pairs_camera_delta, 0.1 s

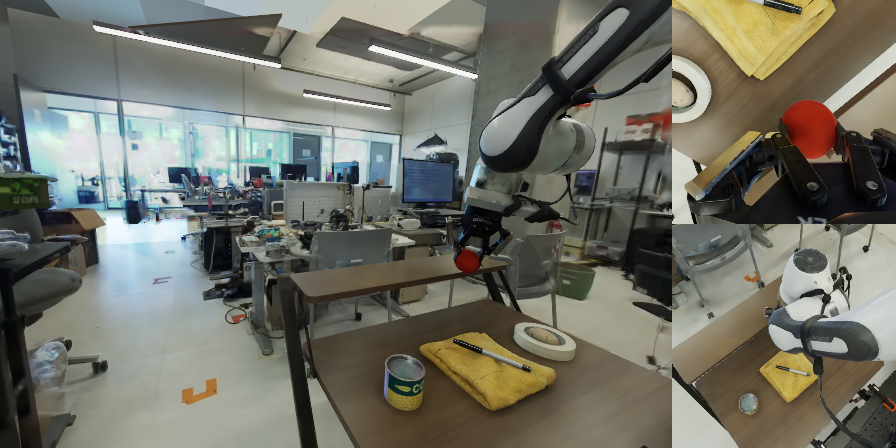R 305 85 643, -14 93 34, -95 -23 22, 43. Camera 368, 3 -98 -17

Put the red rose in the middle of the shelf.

position x=-39 y=+2 z=+33 rotation rx=+0.3 ry=+0.7 rz=-0.2 grip=-40
